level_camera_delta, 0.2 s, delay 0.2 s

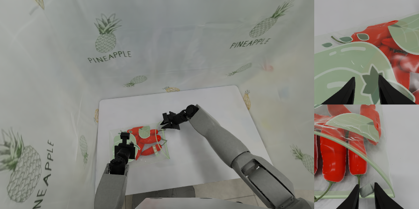R 36 877 324, -76 64 -14, -18 1 98, 20. L -155 858 211, 4 75 66, 100 1 -7, 31. Base. Camera 940, 0 88 47, 100 0 0

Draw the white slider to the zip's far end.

R497499515500500500491 L499510489496500500499
